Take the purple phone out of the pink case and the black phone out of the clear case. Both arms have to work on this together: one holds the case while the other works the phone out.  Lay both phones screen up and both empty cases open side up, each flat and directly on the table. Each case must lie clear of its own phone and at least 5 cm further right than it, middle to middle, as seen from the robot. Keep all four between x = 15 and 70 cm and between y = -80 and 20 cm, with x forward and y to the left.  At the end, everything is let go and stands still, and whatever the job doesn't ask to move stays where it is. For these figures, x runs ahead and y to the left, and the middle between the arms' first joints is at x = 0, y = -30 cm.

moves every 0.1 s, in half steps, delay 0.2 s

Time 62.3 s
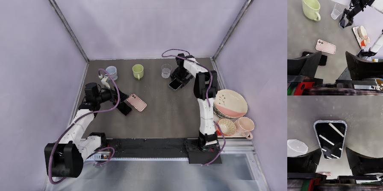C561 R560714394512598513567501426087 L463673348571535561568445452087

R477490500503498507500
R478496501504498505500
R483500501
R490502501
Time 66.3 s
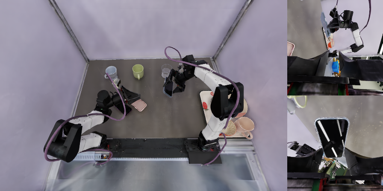C561 R532680361440579511574560469076 L490663339589500545508402484038

R451398446532462548490 L535450489487512464500
R455404451531464545490 L534450490491510469500
R464416459527470540490 L528448494498506473500
R474428470524476534490 L527450505504500479500
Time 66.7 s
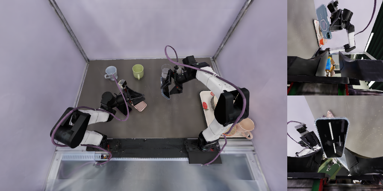C561 R526670353425566507565575486076 L496660336593492537492400497038

R482438480520482529490 L528454515505496484500
R486446484519484523490 L529454518508494486500
R490448486518486520490 L525456520509492489500
R490450486518488520490 L521464523508490491500
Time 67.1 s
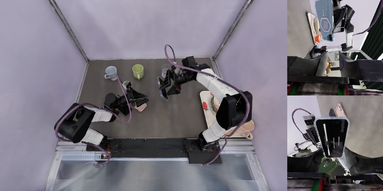C561 R522665349418558503557582494076 L501659334594488532486401502038

R492454490517490518490 L514468523507490493500
R495456492516492517490 L514472523506490494500
R498458496515492514490 L514474523506490494500
R499460497513494513490 L519476523505490496500
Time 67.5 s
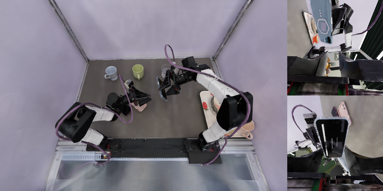C561 R521663347416554502554584498076 L505656334594485532484401500038

R499462497513494513490 L517478522505492496500
R499462497513494513490 L511480523505492496500
R499464497512494512490 L505482522507490497500
R500472500511496509490 L503482521507490497500
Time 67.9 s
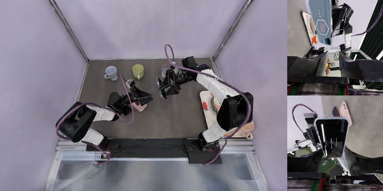C561 R520662347415553501553585499076 L507655334593484532483401501038

R501484506506498506490 L503478518508492495500
R502492508 L501478517508492495500
R502496508 L502480515508494495500
R500498507 L501488510507496497500
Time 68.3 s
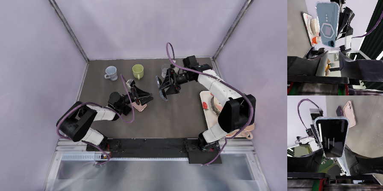C561 R520659345413549501549587505076 L507655335593484533483401501038

R500500507 L500492504
R500502504 L500496500
R500504504 L498496499
R501504503 L499496497
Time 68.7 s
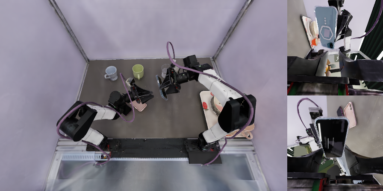C561 R520658346412548501548588506076 L507653337592483535482402499038

R501506503
R501506503
R499506502
R499506502
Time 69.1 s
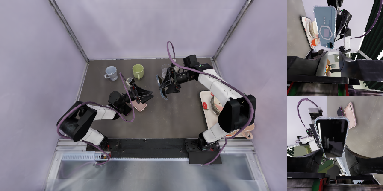C561 R520658346412548502548588506076 L507653337592482535481402497038

R499506502
R501506503
R500504500
R500502500
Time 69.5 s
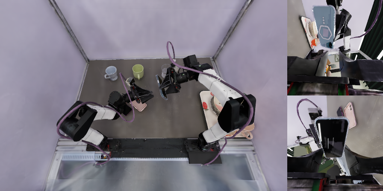C561 R520658346412548501548587506076 L507652337592481535481402497038

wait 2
L509500501
L519496500501500503500
L529494502
L532492506502500504500
L527496510
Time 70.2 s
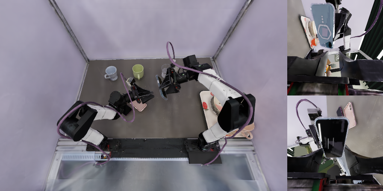C561 R520658346412548501548587505076 L509652336592481534481402496038

L523502512
L519508512498496503500
L519508512498496503500
L519504512
